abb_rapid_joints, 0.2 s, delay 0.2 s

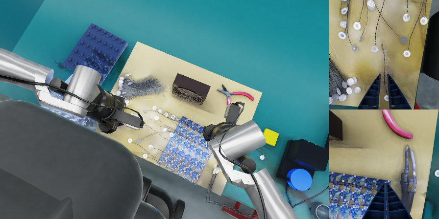R joints -21 -54 42 -111 144 -72 136, 314 -241 26, 21 2 -98, 9 -100 0, 0. L joints -49 51 -80 -119 -132 -60 -88, 226 89 34, 3 -26 -97, -100 -9 0, 12. Camera 147 -111 893, 20 9 -98, 41 -91 0
T_ROB_R: MoveAbsJ [-21.1,-54.3,42.2,-110.5,143.8,-72.5,135.7], vmax, fine, tool0;
T_ROB_R: g_MoveTo 0.0;
T_ROB_L: MoveAbsJ [-48.5,51.3,-79.5,-118.5,-131.8,-59.5,-87.7], vmax, fine, tool0;
T_ROB_L: g_MoveTo 12.4;

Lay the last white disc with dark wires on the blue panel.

T_ROB_R: MoveAbsJ [-21.1,-54.1,42.4,-110.2,143.7,-72.5,135.7], vmax, fine, tool0;
T_ROB_L: MoveAbsJ [-47.3,49.7,-80.5,-115.5,-133.3,-57.8,-87.0], vmax, fine, tool0;
T_ROB_L: g_MoveTo 13.0;
